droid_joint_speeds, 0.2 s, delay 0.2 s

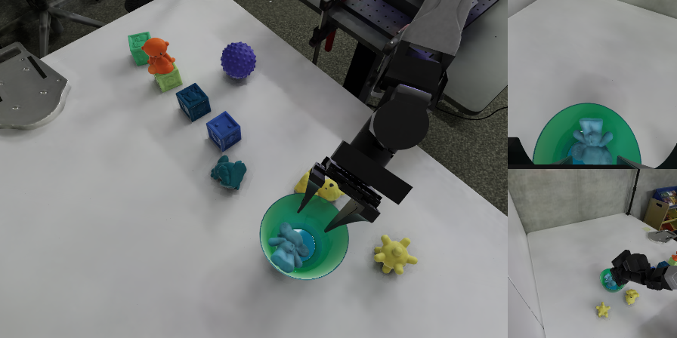R joints 23 139 93 13 13 -4, 575 196 124, 83 11 -54, 24 -95 18, 50. Camera 756 258 627, -29 -34 -89, -75 66 -1

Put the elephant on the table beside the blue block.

[-0.03, 0.56, 0.81, -0.24, -0.04, -0.06, 0.29]
